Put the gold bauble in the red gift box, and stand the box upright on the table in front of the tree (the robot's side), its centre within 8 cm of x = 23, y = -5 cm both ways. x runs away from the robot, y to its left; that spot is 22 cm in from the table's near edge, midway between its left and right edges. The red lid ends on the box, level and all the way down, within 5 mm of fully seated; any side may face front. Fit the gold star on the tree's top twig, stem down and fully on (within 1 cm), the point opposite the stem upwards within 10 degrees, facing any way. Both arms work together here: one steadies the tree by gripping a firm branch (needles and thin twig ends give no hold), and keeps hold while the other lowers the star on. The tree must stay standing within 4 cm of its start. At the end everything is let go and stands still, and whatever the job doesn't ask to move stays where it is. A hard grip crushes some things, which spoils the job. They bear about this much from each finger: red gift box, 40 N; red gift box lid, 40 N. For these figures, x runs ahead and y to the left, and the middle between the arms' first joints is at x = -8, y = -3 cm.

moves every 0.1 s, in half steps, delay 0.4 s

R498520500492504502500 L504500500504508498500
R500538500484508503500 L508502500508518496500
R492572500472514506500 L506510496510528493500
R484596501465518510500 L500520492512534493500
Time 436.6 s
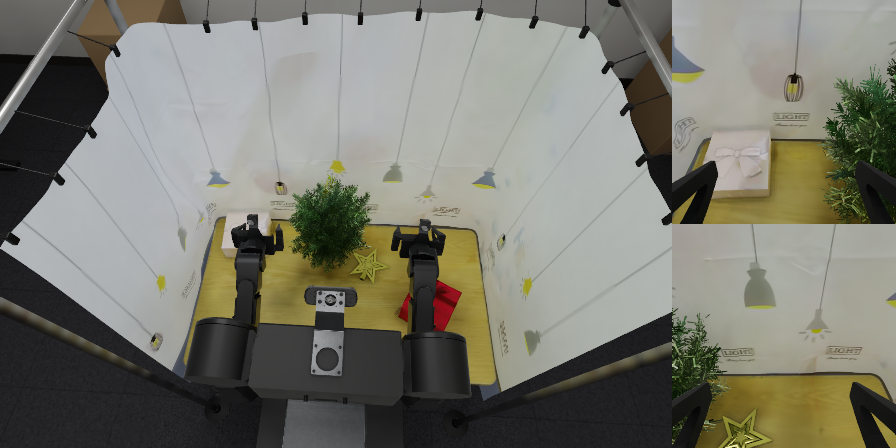C559 R558757400504535594600502495099e563784290 L443763405504540591600499496099e425784295

R476616503457520512500 L498526494512534493500
R480628503453522513500 L500528494510536493500
R478630505451522515500e468500536 L500526496512538493500
R480628505451524513500e481496547 L498526496512536493500
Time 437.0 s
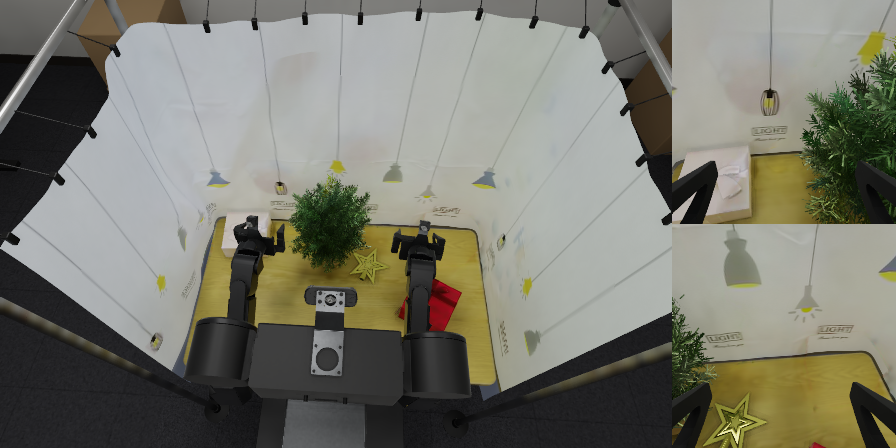C559 R559768399513550585599503483099e558785291 L448760405525527593597493476099e419782293

R476628509451516511500 L496532498510536491500
R469636510447514515500 L502528500511538489500
R467618510453508515500 L500526506512538493500
R469598510461502514500e505488554 L505516510514538491500
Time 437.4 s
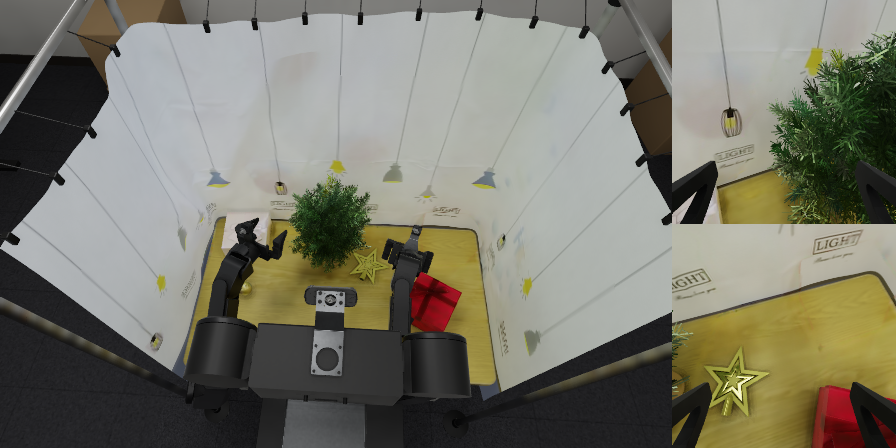C559 R557793397521577560593503463099e549785296 L451761403553512584585492448099e405777292

R480568505473500512500e520490541 L503514510514536491500
R484550507480496505500 L504518508512536491500
R502532506488500503500 L503520510510532493500
R504522506492500502500 L499516512510526493500
